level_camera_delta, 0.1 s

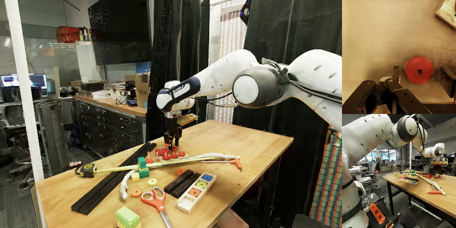R 3 405 871, 1 100 -2, -59 -1 -80, 50. Camera 423, -1 25 97, 100 3 0

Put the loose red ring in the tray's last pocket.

R500502499502500501499
